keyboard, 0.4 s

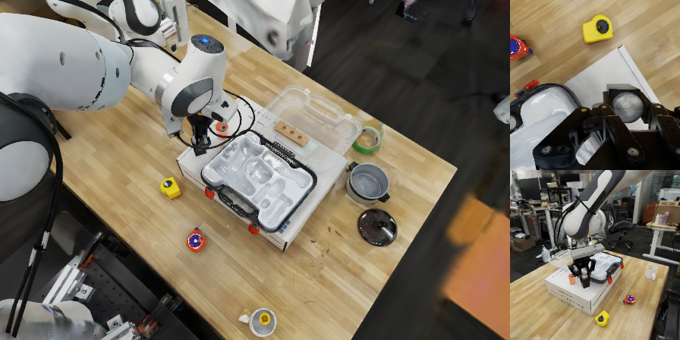R -162 815 505, -20 98 -9, -33 2 95, 36. Camera 1001, 1 89 45, 100 -1 0

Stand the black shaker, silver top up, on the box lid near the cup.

> d1 f16 x36
